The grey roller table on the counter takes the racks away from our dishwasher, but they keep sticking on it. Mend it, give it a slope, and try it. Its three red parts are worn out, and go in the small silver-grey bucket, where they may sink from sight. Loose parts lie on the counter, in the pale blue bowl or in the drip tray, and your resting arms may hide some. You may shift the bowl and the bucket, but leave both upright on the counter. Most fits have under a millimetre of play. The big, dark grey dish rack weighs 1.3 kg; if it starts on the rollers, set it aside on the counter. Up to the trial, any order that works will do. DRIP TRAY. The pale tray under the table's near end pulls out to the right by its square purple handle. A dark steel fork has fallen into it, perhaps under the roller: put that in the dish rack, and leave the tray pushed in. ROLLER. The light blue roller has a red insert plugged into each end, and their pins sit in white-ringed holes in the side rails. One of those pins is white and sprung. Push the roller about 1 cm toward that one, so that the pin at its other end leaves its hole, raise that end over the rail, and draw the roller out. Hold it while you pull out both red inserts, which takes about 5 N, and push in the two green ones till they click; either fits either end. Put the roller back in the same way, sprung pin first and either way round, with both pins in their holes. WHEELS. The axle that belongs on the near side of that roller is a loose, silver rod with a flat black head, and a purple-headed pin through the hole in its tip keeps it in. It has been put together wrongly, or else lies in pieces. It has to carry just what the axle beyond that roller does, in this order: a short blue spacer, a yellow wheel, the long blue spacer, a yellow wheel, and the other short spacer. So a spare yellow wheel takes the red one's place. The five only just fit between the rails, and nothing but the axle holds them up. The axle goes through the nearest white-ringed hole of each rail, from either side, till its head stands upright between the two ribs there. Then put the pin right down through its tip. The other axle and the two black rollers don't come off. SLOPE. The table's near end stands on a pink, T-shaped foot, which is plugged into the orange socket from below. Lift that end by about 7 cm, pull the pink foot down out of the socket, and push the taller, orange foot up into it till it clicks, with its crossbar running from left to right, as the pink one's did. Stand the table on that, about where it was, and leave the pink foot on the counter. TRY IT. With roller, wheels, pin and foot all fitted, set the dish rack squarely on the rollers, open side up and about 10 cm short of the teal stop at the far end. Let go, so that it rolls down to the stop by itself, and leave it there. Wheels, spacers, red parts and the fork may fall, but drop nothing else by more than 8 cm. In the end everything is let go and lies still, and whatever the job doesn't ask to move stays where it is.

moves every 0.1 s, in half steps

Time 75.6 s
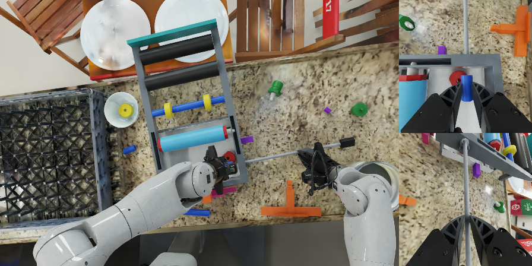C583 R552754236454581535483453587010e571672140 L495754224534594507520500402022e418643188

R496498498
R496498498
R494500500
R492500499
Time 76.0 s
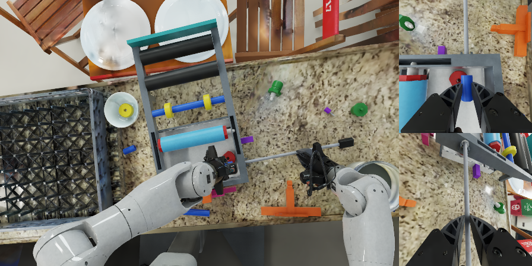C583 R552754236454582535483453587010e570672140 L495754224534594507520500402022e418643188

R492500497
R492500497
R496500498
R496500500
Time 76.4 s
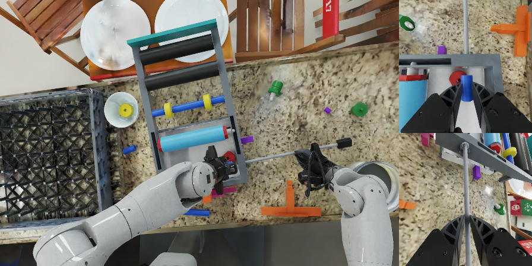C583 R550754236454582535483453587010e570671139 L495754224534594507520500402022e418643188

R494500500
R492498497
R492498497
R494500498
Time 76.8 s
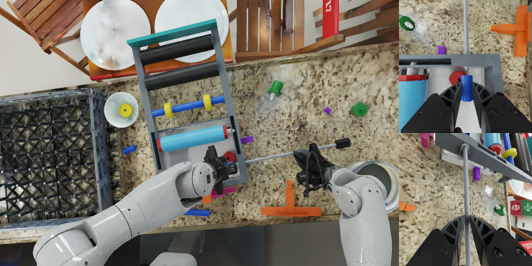C583 R549754235454582535483453587010e570670139 L495754224534594507520500402022e418643188

hold
hold
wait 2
R496500500 L506502500
R494500500 L514504501
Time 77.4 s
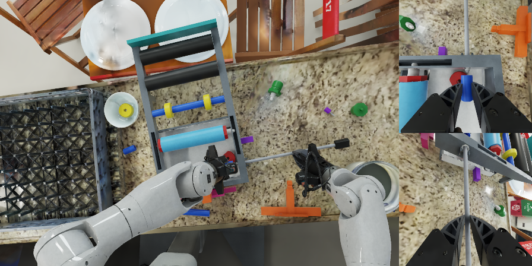C583 R548754235454582535483453587010e570670139 L496754224534594507520500402022e418644188

R492498499 L518504499
R494498500 L516502499e499520514
R496500500 L510500499e493516514
L506500498
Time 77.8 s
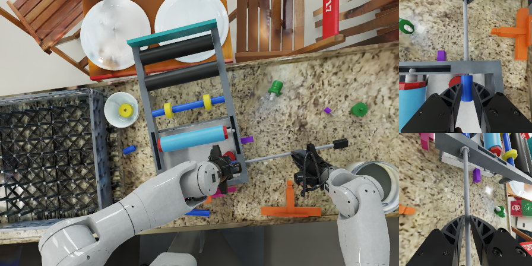C583 R548754235454582535483453587010e570670139 L498754224534594507520500402022e418646189

hold
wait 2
R488500499
R476500496 L500502500
R463498491 L502502500
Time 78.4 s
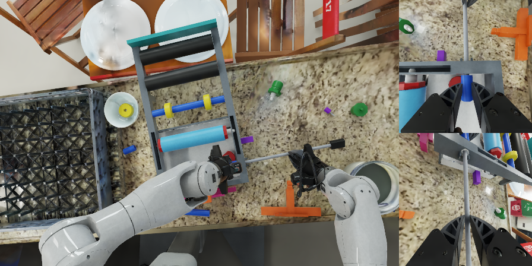C583 R545754235454582535483453587010e570669139 L498754224534594507520500402022e418646190

R455498491
R459498491 L502500500e487514515
R471500492 Le483516517
R480500495 L504500500
